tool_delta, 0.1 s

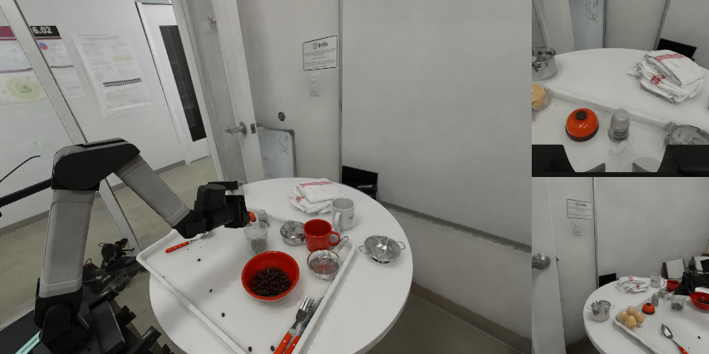R -140 456 632, 39 38 84, 92 -9 -38, 29. Camera 575, -6 44 90, 99 15 0

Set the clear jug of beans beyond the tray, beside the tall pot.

R478497510504496500499
